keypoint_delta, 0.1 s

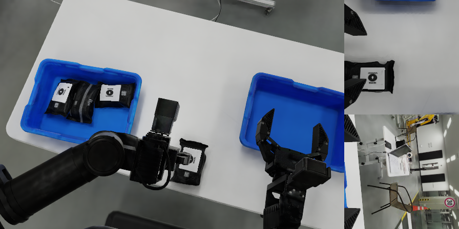R 281 731 237, 27 18 95, 95 9 -29, 103. L -8 889 173, 15 96 23, 96 -8 -27, 74. Camera 1013, 0 95 30, 100 0 0

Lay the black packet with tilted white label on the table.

L466499517494501501503499498
